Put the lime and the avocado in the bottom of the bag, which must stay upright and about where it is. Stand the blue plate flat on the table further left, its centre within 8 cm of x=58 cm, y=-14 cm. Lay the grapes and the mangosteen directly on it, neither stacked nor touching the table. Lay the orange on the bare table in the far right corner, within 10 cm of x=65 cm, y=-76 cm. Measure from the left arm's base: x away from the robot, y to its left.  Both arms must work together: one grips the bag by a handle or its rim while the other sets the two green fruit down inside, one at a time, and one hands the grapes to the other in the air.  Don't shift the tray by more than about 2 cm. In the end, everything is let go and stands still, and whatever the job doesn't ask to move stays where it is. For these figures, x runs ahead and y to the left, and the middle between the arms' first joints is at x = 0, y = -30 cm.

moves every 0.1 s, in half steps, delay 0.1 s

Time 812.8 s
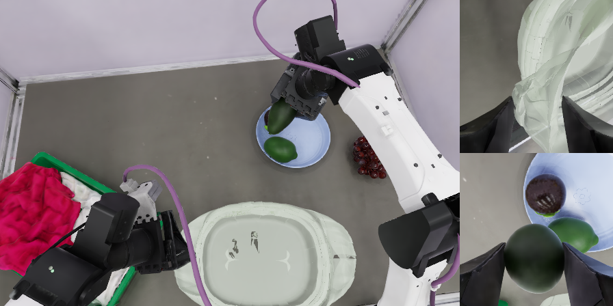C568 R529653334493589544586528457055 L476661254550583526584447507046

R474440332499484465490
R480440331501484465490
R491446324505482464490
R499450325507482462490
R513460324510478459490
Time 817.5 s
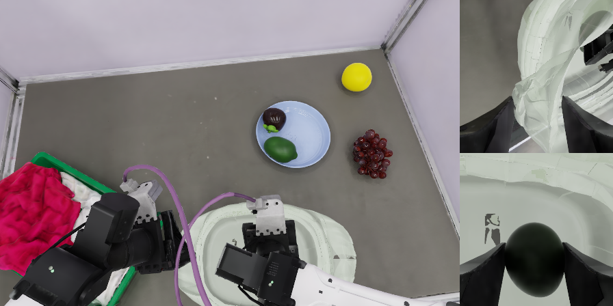C568 R525683264515577562598478503055 L476661254550583526584447507046

R494498499498500502518
R494498499
R494498499
R494498499
R494498499
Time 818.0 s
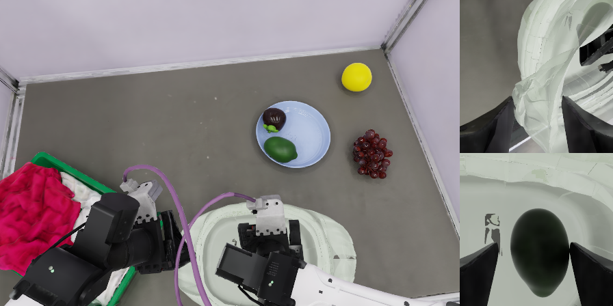C568 R525683264515577562598478503072 L476661254550583526584447507046

R493466495
R492434491
R491392486
R496368480
R503362473
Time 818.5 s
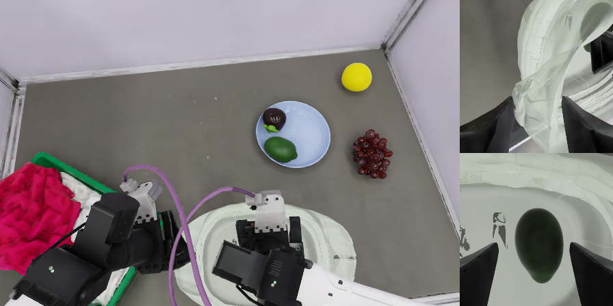C568 R523673264513577562598481503072 L476661254550583526584447507046

R512364469498502492500
R521366473494502489500
R524366477490502490500
R529394514473490497509
R530426547456478503509
